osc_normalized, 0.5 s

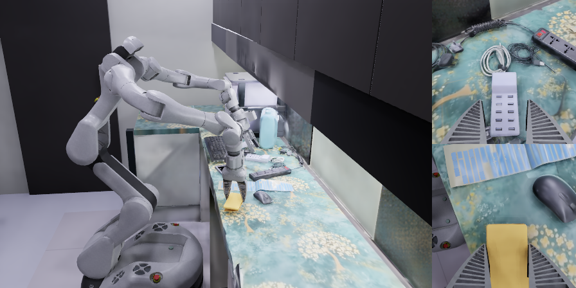R 528 -238 47, 3 22 -98, 98 -18 -1, 66. L 599 326 75, 48 -14 -87, -27 -96 0, 75. Camera 618 -1758 854, -11 93 -34, 99 12 0

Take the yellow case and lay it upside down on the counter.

[0.006, -0.003, -0.083, -0.001, -0.011, 0.017, 0.14, 0.000, 0.000, 0.000, 0.000, 0.000, 0.000, -0.23]
